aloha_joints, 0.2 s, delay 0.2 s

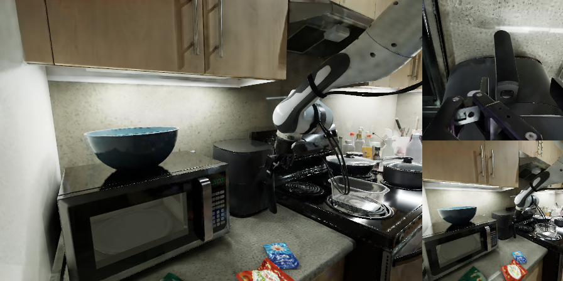R joints -18 20 3 -111 9 148 -19, 669 -165 196, 30 2 -95, 2 100 2, 73. Camera 167 500 468, 81 -57 -15, -58 -81 -3
[-0.313, 0.354, 0.057, -1.945, 0.153, 2.591, -0.331, 0.83]

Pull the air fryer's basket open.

[-0.269, 0.522, 0.023, -1.801, 0.095, 2.597, -0.258, 0.75]
